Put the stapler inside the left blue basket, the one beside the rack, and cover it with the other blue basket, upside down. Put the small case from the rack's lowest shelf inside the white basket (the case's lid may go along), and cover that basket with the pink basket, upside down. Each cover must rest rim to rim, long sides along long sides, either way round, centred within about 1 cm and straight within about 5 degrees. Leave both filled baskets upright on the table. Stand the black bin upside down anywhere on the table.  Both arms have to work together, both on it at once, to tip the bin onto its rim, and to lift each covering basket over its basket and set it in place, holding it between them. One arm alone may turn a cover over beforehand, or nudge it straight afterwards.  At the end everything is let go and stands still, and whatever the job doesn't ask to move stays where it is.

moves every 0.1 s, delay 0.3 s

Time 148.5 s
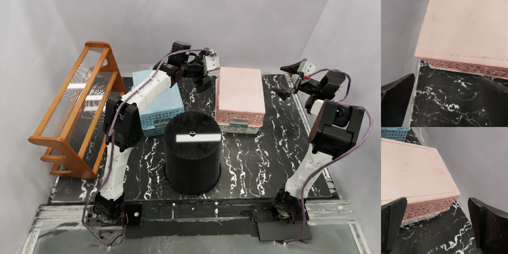C555 R588657420417498555549453573089 L524658425587536534515547413089

R502498503 L498487504504498498500
R502502503 L499490502503499499500
R501502502 L499495501
R501503501
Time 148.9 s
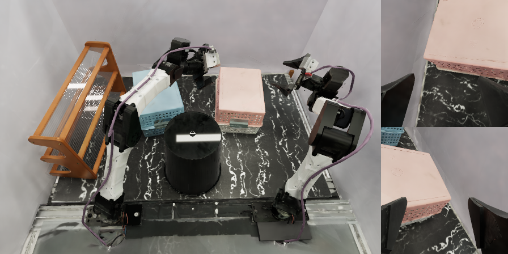C555 R588651421418497557550448569089 L524654426586534537517550415089

R501503501 L499503501
R500503501 L500504500
R500504501 L500504500
R500504501 L501504500
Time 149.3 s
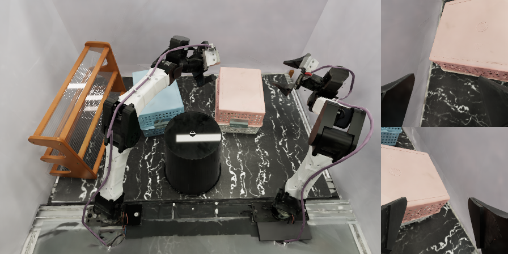C555 R588651421419497558551448568089 L523651426587532539518552417089

R500504501 L501503500
R500504500 L501503500
R500504500 L500503500
R500503500 L500504500
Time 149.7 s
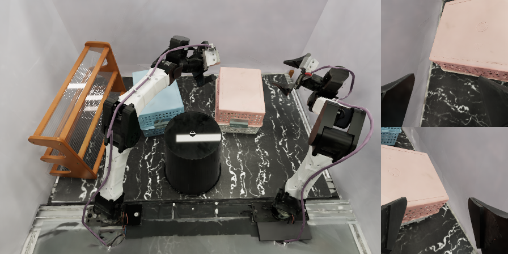C555 R588651421419496558551447568089 L523651426587532539518552417089

R500503500 L500505500
L500505500
L500505500
L500505500
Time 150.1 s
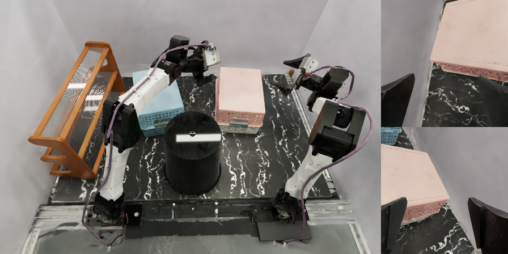C555 R589652421419496558551447568089 L524650426587531539518553417089

L500505499
L500504499
L500504500
L500504500
L500504500
L501503500
L501503500
L501503500
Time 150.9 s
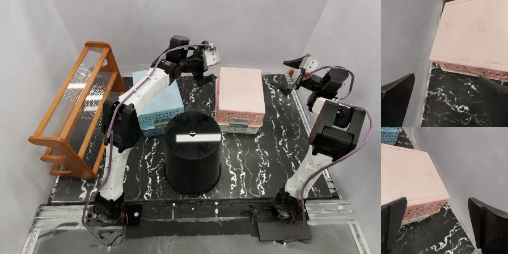C555 R589652421419496558551448568089 L523651426587532539518552417089

L500503500
L500503500
L500503500
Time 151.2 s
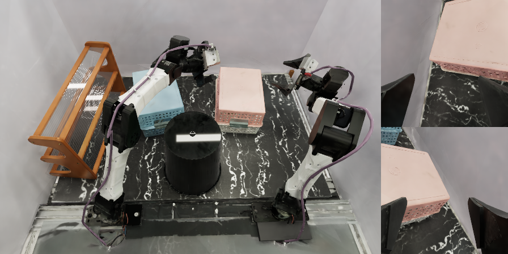C555 R589652421419497558551448568089 L523651426587532539518552417089

done
